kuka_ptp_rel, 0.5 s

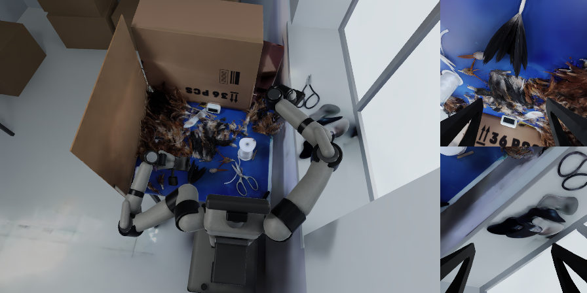R joints -98 34 -77 -84 0 79 -83, 501 -234 456, 13 -30 -94, 77 -57 29, 89. L joints 32 63 43 -137 -57 -78 -41, 321 259 169, 28 -27 -92, 11 96 -25, 73. Camera -194 48 1392, 46 2 -89, 7 -100 1

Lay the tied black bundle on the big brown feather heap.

R: PTP_REL {A1 -8.55, A2 -6.27, A3 -7.06, A4 14.26, A5 5.23, A6 -4.61, A7 -2.44}
L: PTP_REL {A1 -1.58, A2 8.25, A3 -14.88, A4 -2.64, A5 -21.11, A6 9.21, A7 9.53}
L: GRIP(73.2)
